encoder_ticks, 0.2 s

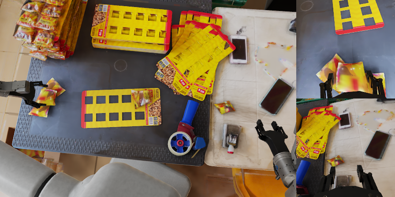R joints -6 16 23 -116 -5 58 54, 449 -286 215, 73 37 -57, 34 -93 -16, 46. L joints -5 86 69 -55 -61 -53 -56, 225 524 59, 35 -62 -70, -91 -41 -8, 71. Camera 127 7 1142, 24 11 -96, 43 -90 0
1975,2229,2305,730,1987,2702,2666,46,1987,3029,2837,1425,1357,1451,1415,71

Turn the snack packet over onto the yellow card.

1975,2229,2305,730,1987,2702,2666,46,1983,3011,2834,1444,1366,1449,1416,72
